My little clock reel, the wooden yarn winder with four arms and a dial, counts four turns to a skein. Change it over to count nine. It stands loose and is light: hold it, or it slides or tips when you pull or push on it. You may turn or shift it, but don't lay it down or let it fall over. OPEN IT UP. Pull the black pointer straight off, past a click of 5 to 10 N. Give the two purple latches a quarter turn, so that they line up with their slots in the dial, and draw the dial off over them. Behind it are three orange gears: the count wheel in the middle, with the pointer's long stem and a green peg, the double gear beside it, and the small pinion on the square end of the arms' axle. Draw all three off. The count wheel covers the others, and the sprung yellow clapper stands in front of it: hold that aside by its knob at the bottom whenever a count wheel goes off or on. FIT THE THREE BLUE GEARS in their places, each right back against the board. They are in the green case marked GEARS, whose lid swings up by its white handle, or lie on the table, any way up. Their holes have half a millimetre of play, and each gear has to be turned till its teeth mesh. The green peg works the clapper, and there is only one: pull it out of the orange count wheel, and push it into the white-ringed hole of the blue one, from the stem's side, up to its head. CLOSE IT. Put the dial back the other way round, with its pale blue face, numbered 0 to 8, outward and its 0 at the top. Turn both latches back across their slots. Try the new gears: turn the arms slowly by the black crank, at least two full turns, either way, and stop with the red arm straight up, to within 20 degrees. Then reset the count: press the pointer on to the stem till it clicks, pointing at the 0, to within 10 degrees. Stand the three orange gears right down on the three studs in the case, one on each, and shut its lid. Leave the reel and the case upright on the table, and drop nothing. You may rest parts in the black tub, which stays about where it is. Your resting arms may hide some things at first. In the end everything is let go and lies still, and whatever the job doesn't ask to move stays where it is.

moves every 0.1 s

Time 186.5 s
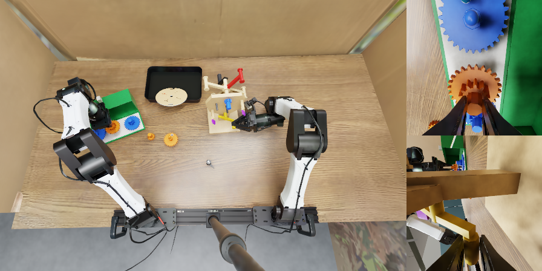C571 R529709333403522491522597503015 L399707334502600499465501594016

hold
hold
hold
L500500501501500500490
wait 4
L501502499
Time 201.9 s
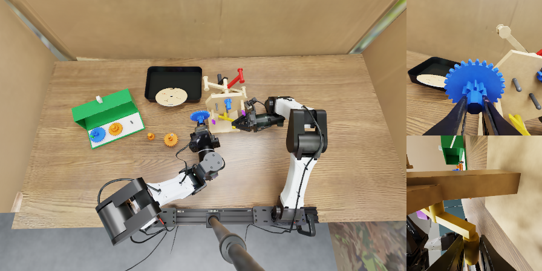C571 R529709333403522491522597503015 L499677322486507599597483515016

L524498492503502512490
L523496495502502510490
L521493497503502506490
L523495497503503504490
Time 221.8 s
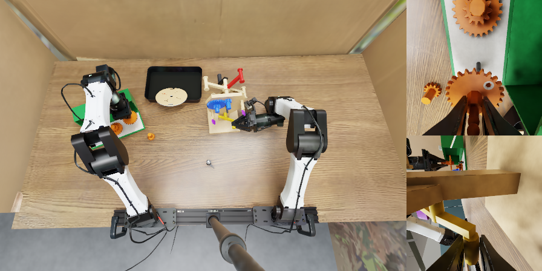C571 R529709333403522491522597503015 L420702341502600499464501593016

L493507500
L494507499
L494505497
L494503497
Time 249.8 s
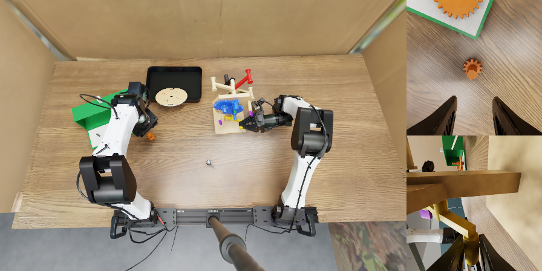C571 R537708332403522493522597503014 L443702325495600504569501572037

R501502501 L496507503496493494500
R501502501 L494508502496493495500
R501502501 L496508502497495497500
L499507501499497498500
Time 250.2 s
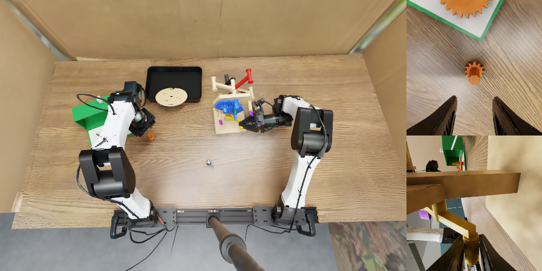C571 R537708332403522493522597503014 L441705325500600499565501576037

L500507501
L500508500
L499511499
L499511497
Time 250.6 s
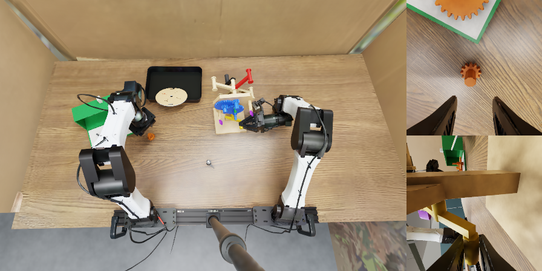C571 R537708332403522493522597503014 L441705327501600501564499577037

L499511494
L499510493
L499509493
L499509493
L499509493
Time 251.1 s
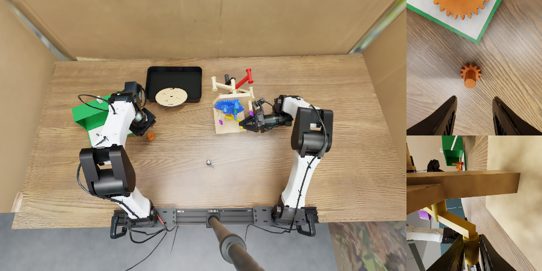C571 R537708332403522493522597503014 L441706326502600500564499577037

L499507495
L499504497
L499502499
hold
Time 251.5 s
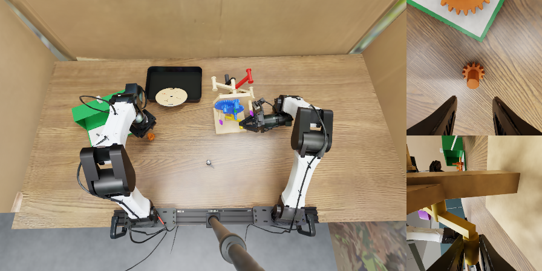C571 R537708332403522493522597503014 L441708325502600499564500577037

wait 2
L499508499500502500500
L499515499500503500500
L499514497499503500500
L499513497498504500500
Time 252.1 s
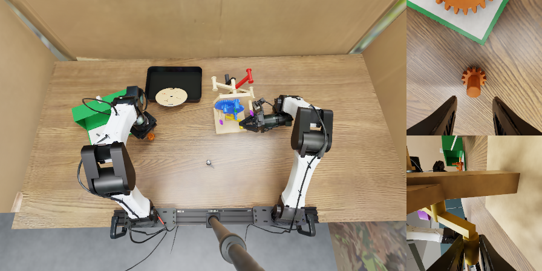C571 R537708332403522493522597503014 L441712325502600499564500577037

L499510499499503501500
L500510500500503501500
L500510499
L500506499
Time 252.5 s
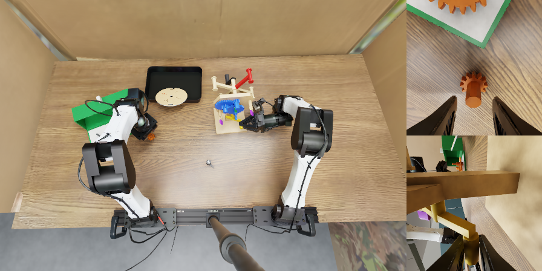C571 R537708333403522493522597503014 L441715325502600499564500576037

L500505499
L499506500
L499508500
L500507499
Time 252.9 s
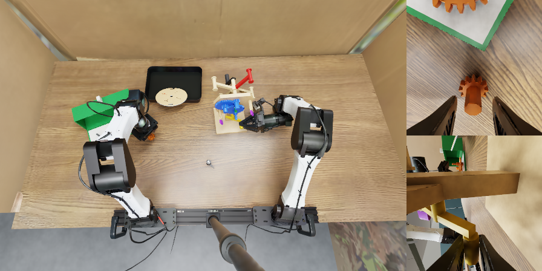C571 R537708333403522493522597503014 L441718325502600499565500576037

L499503498
L499501499
L499500500
hold
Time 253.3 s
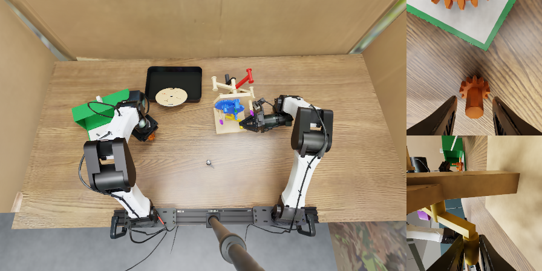C571 R537708333403522493522597503014 L441718325502600498565500576037

L499499501500502501492
L499499501500502501492
L499499501500502501484
L499499501500501501484
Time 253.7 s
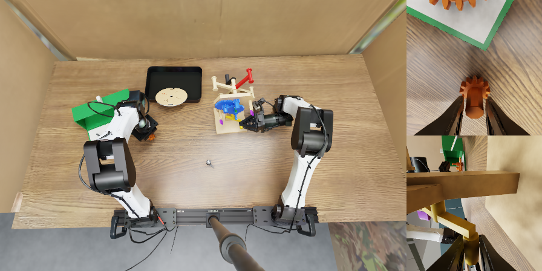C571 R537708333403522493522597503014 L441718325502600498566500575020

L499499501500501501485
L500499501500500500489
L500499501500500500491
L500499501500500500493
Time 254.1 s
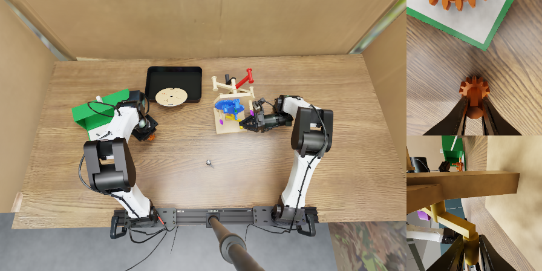C571 R537708333403522493522597503014 L441718325502600498566500575016

L500499501500500500493
hold
hold
L500499502
L500499502
L500499502
L500499502
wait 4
R495502499 L499490506503500501490
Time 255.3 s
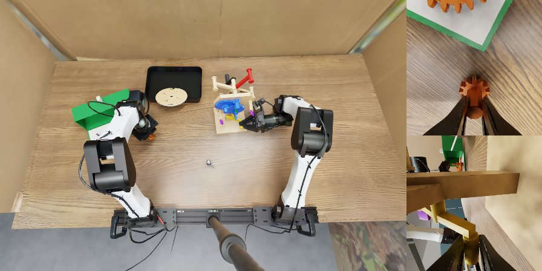C571 R537708333403523493522597503014 L441718325502600499566500575016

R492504499 L499481512506500501490
R489505498 L493472511505496501490
R488505497 L488467506504492500490
R490502497499500502518 L478466499502486500490
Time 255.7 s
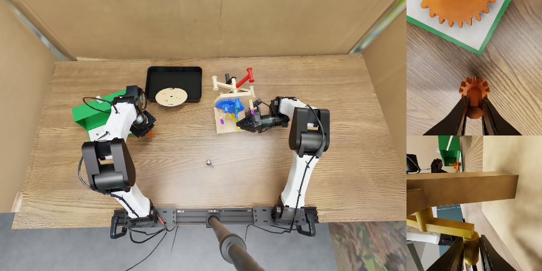C571 R534711333403523493523597503014 L440714327501600499565500576016

R493500497499501501518 L469465493501480500490
R495499496499501501513 L476471495502483500490
R494496492496500501500 L473473501505481501490
R494493492496499501500 L469473503506479501490
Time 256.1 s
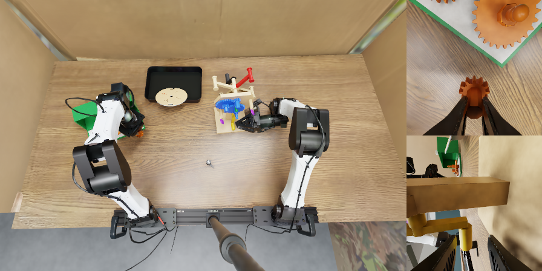C571 R534713334403524494523597504031 L430707325501600496549503587016

R494493493 L473477502505482501490
R501492494 L470479502505481501490
R507491495 L468480501504479500490
R508492499503499501500 L474484501504482500490
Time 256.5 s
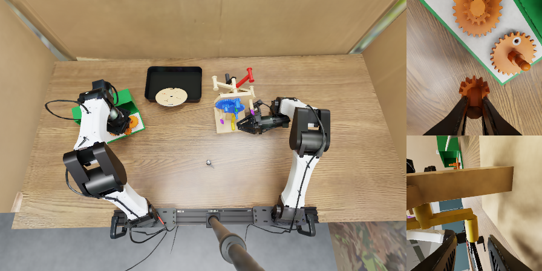C571 R535711332403523493523597497031 L420702326501600499534501594016

R513496502507498498500 L471488501503481500490
R515498499505496495500 L469492499501479499490
R512500499504495495500 L475494500501482499490
R507503499504494489492 L471495499501480499490
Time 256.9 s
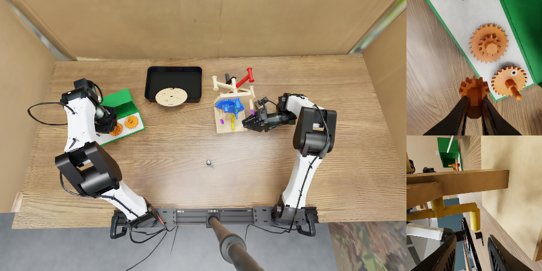C571 R541709334404527493527596501029 L409698326500600501513499599016

R503507497503493483492 L469495499501478499490
R501504496501495486484 L475496500501482499490
R499498496500497484485 L472497499501480499490
R496497497501499482488 L469497500501478499490
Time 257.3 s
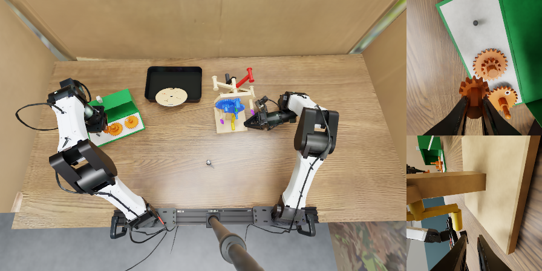C571 R543713335409542492541591506007 L399697327499600502494498600016

R494500495499500482492 L461500500501475499490
R494504493497502484495 L458503499500473498490
R495509492496501489500 L466509499499475498490
R496510490495501494500 L473514500499478497490
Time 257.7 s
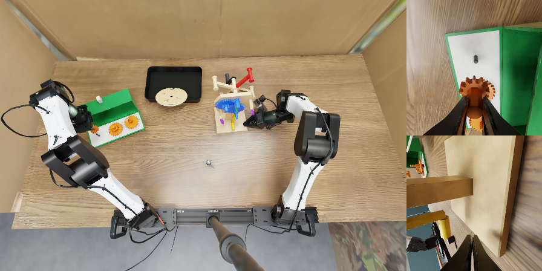C571 R543716336416554494554584506000 L385699327500600501470499595016

R495509492497500497500 L486518499499484497490
R494510492 L493521499500490498490
R494509492498498499500 L499514499500494499490
R495509490497498498500 L503510496499496498490
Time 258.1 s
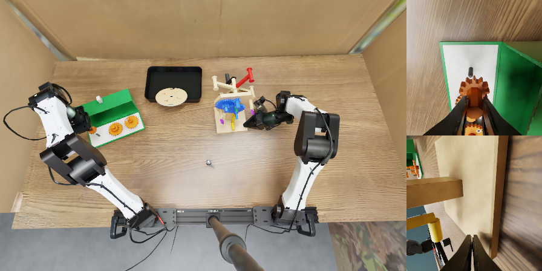C571 R544718336417556495556583506000 L382703328499600501461499592016

R497514488496497496500 L504509494498497497490
R498518486495497494500 L504509494498497497490
R498517487495497495500 L504509494498498497490
R498518486495497495500 L504508494498498497490
